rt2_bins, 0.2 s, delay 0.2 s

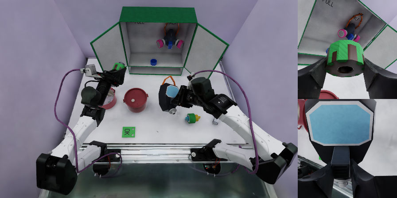R 238 -101 210, 57 48 -67, 8 -84 -54, 26. L 350 184 334, 90 -34 26, -43 -72 55, 62. Camera -107 37 850, 49 0 -87, -1 -100 0

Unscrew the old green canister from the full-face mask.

0 118 132 111 104 142 141 255 140 139 131 157 112 137 188
